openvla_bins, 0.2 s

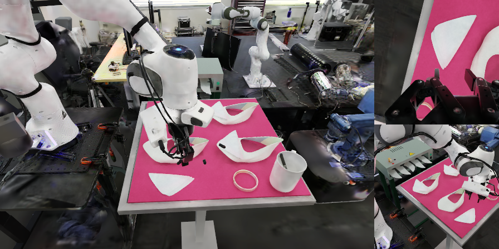R -16 106 661, 0 78 63, -35 -58 73, 49. Camera 632, 0 -78 -63

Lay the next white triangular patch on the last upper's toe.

120 128 130 128 141 138 144
